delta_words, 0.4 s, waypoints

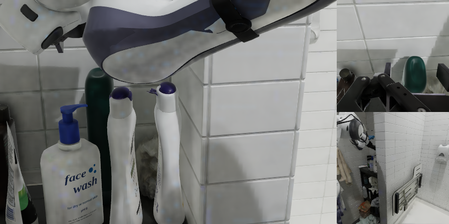R -125 180 724, -7 57 82, 100 1 7, 70. Camera 459, 0 37 93, 100 0 0

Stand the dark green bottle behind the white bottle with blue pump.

R right 16 up 10 near 51 tipnear 1 cw 2 tipright 1
